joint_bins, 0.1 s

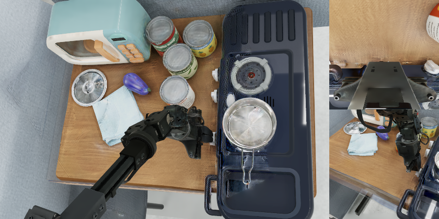R joints -11 14 30 -21 41 -88, 295 -99 40, 5 -27 -96, 100 3 4, 0. Camera 146 -253 742, 27 32 -91, 8 -95 -31

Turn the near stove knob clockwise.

129 124 129 128 131 128 0
